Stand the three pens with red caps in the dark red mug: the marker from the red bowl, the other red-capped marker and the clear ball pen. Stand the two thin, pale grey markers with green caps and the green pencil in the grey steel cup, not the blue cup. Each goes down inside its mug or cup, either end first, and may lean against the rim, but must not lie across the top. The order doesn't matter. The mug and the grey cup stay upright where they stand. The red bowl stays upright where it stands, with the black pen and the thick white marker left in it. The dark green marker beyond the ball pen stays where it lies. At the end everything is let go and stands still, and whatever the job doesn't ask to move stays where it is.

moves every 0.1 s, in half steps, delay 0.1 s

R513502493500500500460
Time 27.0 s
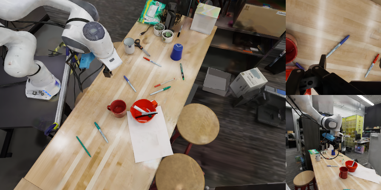C563 R464694390502596528513472595088e350597391

R525504484500500500460
R564510461497500500460
R598518437497500500460
R635534415490498500470
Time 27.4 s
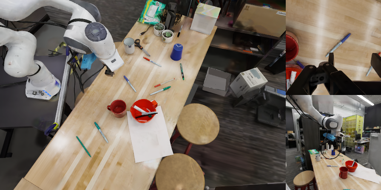C563 R468694388502596527513473595060e354598391

R659550401486496502479
R673566396480496502489
R678576396480496502500
R677584394478496503500
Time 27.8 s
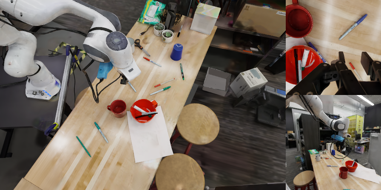C563 R487700375502598520513480597034e374601391

R675588393478496503500
R665590396479494501500
R659592398479494501500
R633586414480494500500
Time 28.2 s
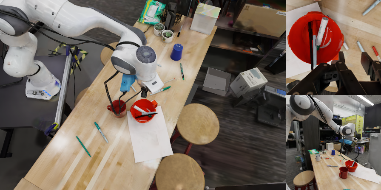C563 R509713362500599510512490599034e399612391

R612578428482496501500
R581560449486496499500
R555544462488496499500
R534520473491496498500
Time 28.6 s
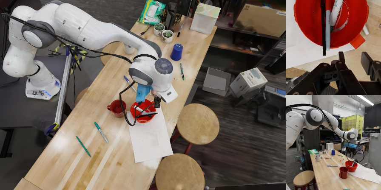C563 R523725353499600503511497599034e414625389

R522504479494498498500
R514496483
R508494483
R505496484
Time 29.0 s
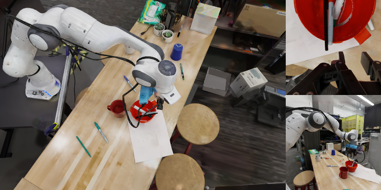C563 R526727352500600501511499599034e417629389

R504498485
R503500490
R503502492
R502502497
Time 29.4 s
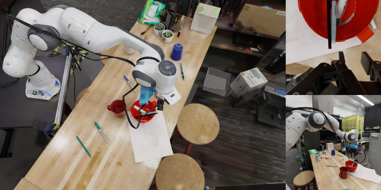C563 R526727351500600500511500599034e417629389

hold
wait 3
R498510499
R498520499
R495532496
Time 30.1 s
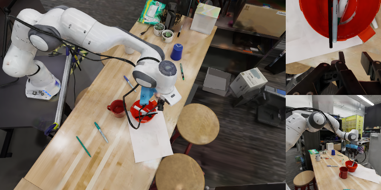C563 R527727350500600500510500599034e417629389

R493540492
R491536485
R490526480
R488514480
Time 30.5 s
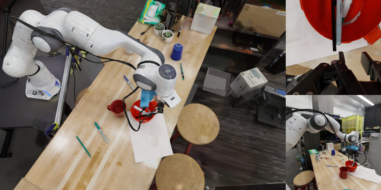C563 R527732348500600499510501599034e419631388

R486504482
R484500488
R483498492
R482498496
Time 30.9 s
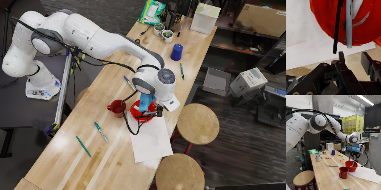C563 R526733344500600498510502599034e419632387

R481498498
R483498502
R483500505
R485500509
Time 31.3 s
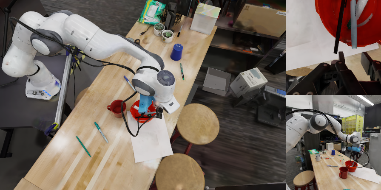C563 R525733342500600498510502600034e419632386

R485498509
R485498509
R485498509
R487498510
R489494511
R491492511
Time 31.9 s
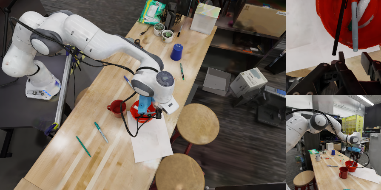C563 R524734342500600499510501599034e419632386

R495492509
R498496509
R501500506
R502502504
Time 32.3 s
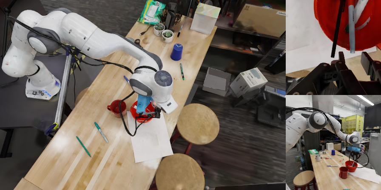C563 R523733343500600500510500599034e417630386

R503504500
R504502498
R502502497
R502502497
R502502497
R502502497
R502502497
R502502497
R494496498499502502488
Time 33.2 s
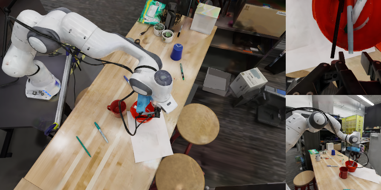C563 R523733344500600500510500599034e417630386

R486492499499502502488
R460494502499502502491
R435496505
R429514506
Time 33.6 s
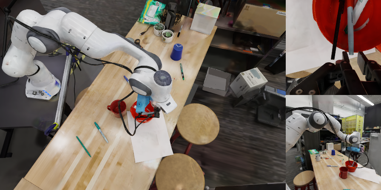C563 R522734343500600500511500599022e417629386

R433530508
R450538509
R465542508
R479532507
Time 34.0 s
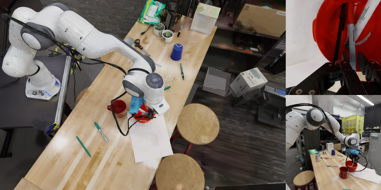C563 R514739344500600500512500599022e414625387

R488522506
R495510503
R498506503
R499502502500498500478
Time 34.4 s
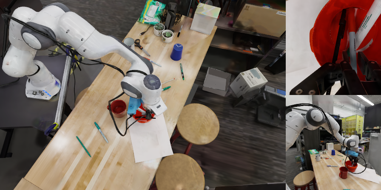C563 R512742344499600500512500599022e414625387

R500502503500498500478
R500502503500498500481
R500502503500498500490
R500502503500498500490
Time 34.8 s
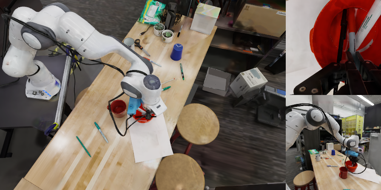C563 R512742344499600500511500599010e414625387

R500502503500500500490
R502488501
R500474500
R500446500
R500420500
R497408500
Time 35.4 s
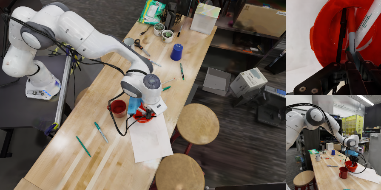C563 R513740344501600500511500599010e413624388

R492406501
R488432499
R487456495498500506490
R486478492497500508490
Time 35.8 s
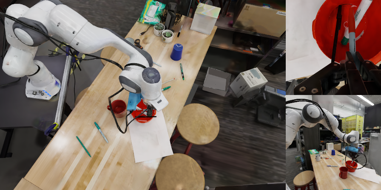C563 R514730346503600501510498599010e409621388

R486490492497500508490
R486492492497500510490
R486492492498500509490
R491490493498502506490
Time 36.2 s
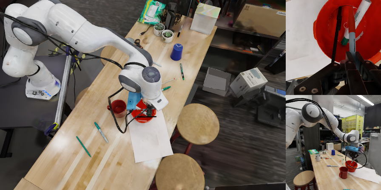C563 R513729345502600501510499600010e409620388

R499490494
R501492498
R502494501
hold
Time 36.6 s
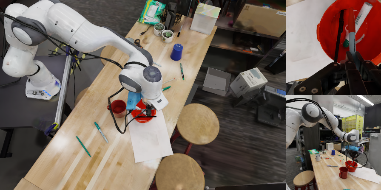C563 R512728344500600500510500599010e409620388

hold
hold
hold
hold
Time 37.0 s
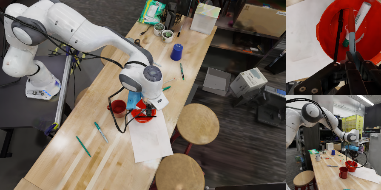C563 R512727345500600500511500599010e409620388

R500486500
R500472500
R495448503499492494490
R489428507499486492490
R469416517500468477490
R448412528502450468490
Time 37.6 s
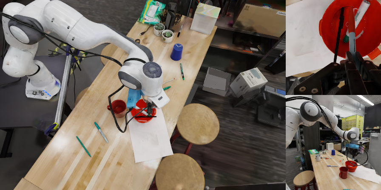C563 R513721344502600499508501600010e405617388

R419424538505438458490
R399436551509434453490
R389456561514434453490
R385468562516438454490
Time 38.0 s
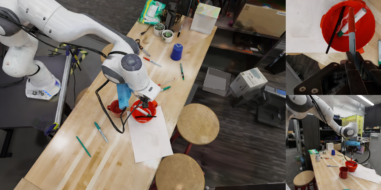C563 R506709347518598504480500598010e391607389

R394482554515444455490
R406490546512452459490
R422496535510460465490
R432500528508466471490
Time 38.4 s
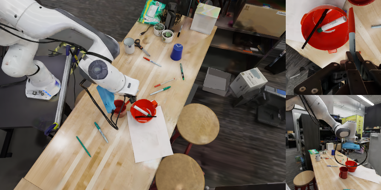C563 R492706355532592521453496588010e373600389

R444502520505472474490
R449504516504478478490
R455506513504484482490
R459508511504488485490
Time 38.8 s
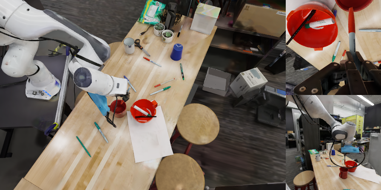C563 R484707359537588530441497580010e366599389

R465516506503492487490
R472522501501496488490
R478528496500498490490
R485532490499500492490
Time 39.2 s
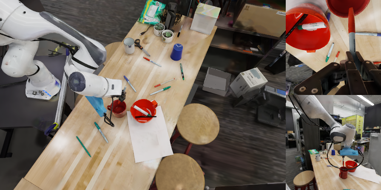C563 R479711361537586534437497578010e364598389

R490538484496502492490
R493544479495502493490
R493562474495502493490
R492576471495502493490
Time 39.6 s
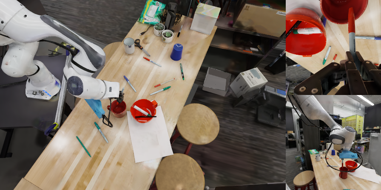C563 R476715361538585536437496577010e365599388

R492584468492502494490
R490586467492502494490
R493570469491502495490
R497554472492502497490
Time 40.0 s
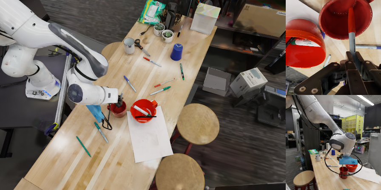C563 R474726360538585536436496577010e371600388

R501532476492502497490
R504516478492502494490
R507508478492504494490
R507504478492504494490
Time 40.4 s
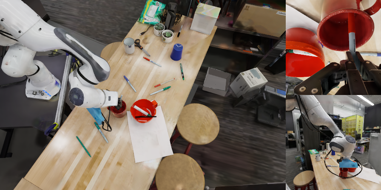C563 R473730359537585536436495577010e374601387

R507504478492502494490
R506506479492502494490
R505506484494502495490
R502506491
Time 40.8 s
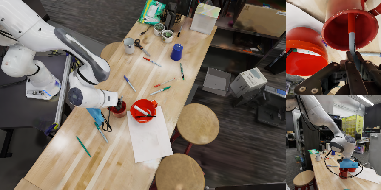C563 R474730358540585534437499577010e374601387

R499506494
hold
hold
hold
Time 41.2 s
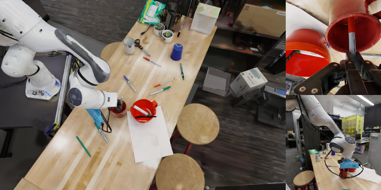C563 R474731356540586532437500578010e375601387

hold
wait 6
R500498503500500500516
R499498502500500500516
R496486499500500500516
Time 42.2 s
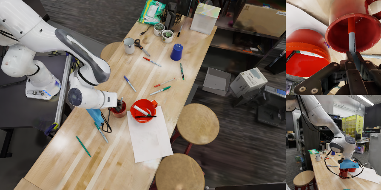C563 R474731356540586532437500578014e375601387

R491476495500500500507
R480458474499502502500
R466444453498506503500
R455444427494518511512
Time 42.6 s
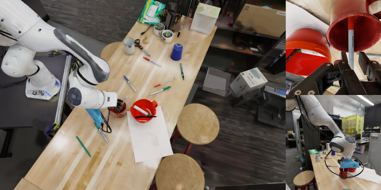C563 R474729355540586531437501578026e374601387

R448452414492530517512
R447466412489540527510
R448480414485548532500
R451490416484552536500
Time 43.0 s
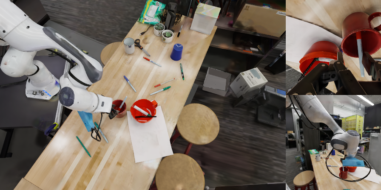C563 R468723341536591521449501586038e368599386

R454498416486556537500
R455502409488560541500
R458502398488562544500
R456508387492566549500
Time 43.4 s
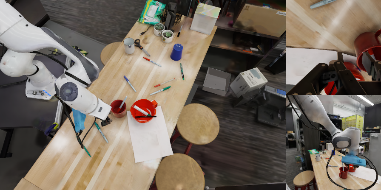C563 R461723329523597506473500596038e367599386

R454516377497570556500
R450526369502574560500
R449532361503576564500
R447538360508574565500
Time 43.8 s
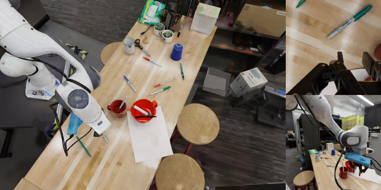C563 R454724316502600503507497600038e374602382

R448540362511572564500
R450544369515570562500
R452548379518568558500
R457554396522564553500
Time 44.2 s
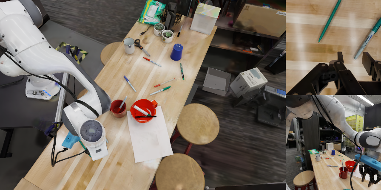C563 R445728299477596514541497591038e391611373

R457558408523560548500
R465558432521552542500
R470554454520544536500
R480540474515534530500
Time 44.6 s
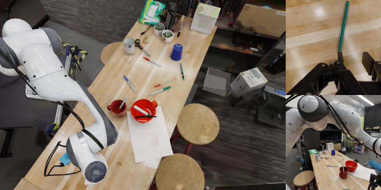C563 R438736288467588533565496576038e403627360

R487526487510526523500
R495510493506518518500
R498500496503512512500
R495494496501508511500
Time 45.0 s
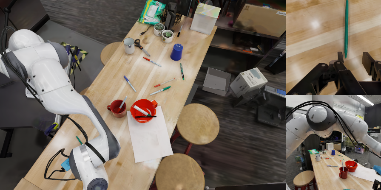C563 R437742287464584541573497569038e407636353

R492492497503508510500
R491494498503508510500
R488496499503508510500
R490498497501506508500
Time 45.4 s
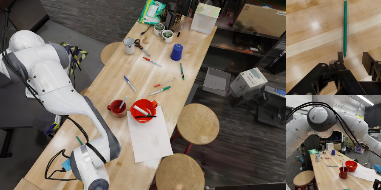C563 R437741287464583542574498567038e407637353

R492500497501504506500
R495502496
R498500499
hold
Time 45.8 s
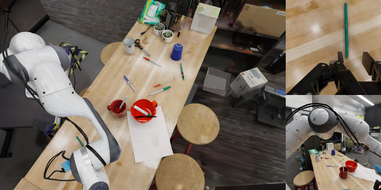C563 R436741286463582544576500566038e407638352

hold
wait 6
R490510510
R484520518
R473542532
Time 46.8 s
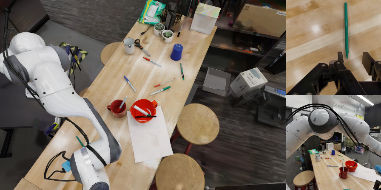C563 R436741286462582544576500565038e407639352

R465558541
R466560540
R470552535
R479536527
